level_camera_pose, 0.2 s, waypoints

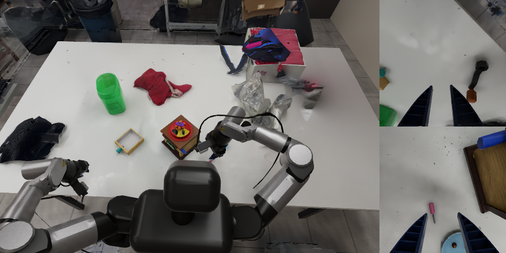R 93 963 476, -28 96 -2, -45 -11 89, 46. L -505 962 374, 0 95 30, -78 19 -60, 26. Camera 1051, 0 83 55, 100 0 0
R523741369472596498455489589046 L374741343500595530422519440026

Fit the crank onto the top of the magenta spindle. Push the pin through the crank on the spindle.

R524742368476597497452491587047 L370742342497596529421516441026
